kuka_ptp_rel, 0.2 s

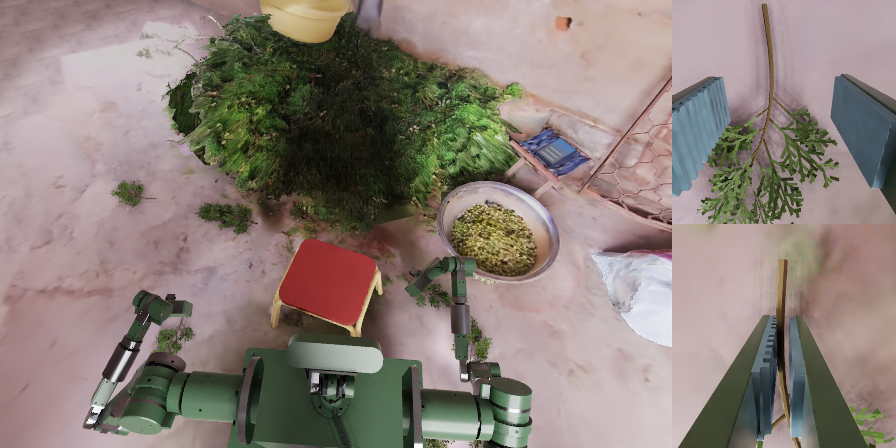R joints 125 -79 -96 -78 26 101 -42, 521 -286 24, 17 22 -96, 77 -64 -1, 7. L joints -74 -53 83 -136 -36 103 -26, 313 553 89, 21 2 -98, 7 -100 0, 55. Camera -128 -4 1405, 55 2 -84, 7 -100 2

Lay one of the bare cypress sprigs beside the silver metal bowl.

R: PTP_REL {A1 0.26, A2 -0.03, A3 -0.08, A4 0.40, A5 0.02, A6 0.30, A7 -0.05}
R: GRIP(31.0)
L: PTP_REL {A1 0.23, A2 -0.30, A3 0.37, A4 0.82, A5 0.76, A6 -0.86, A7 0.15}
L: GRIP(48.9)
